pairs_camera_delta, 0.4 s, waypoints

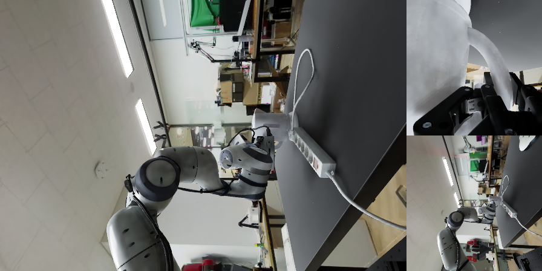R 303 65 1058, 66 -5 75, 1 100 6, 26. Camera 300, -99 2 11

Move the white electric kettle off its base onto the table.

position x=-50 y=+0 z=+2 rotation rx=-0.6 ry=-1.4 rz=-0.9 grip=-26
